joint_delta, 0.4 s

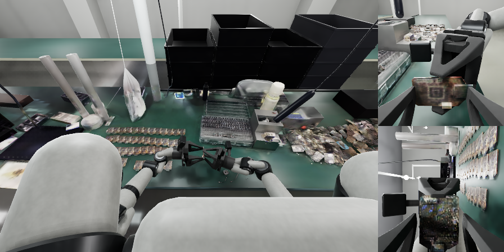R joints 16 21 -5 -97 76 57 -31, 438 -11 120, 41 91 0, 0 0 -100, 48. L joints 1 22 -20 -73 19 -30 -78, 438 4 121, 0 -100 -1, -100 0 1, 54. Torso joints 709. Base. Camera 66 61 694, 69 0 -72, 0 -100 0

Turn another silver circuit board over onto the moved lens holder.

R500500500501500500497482 L500500500500501500499490 B500500500
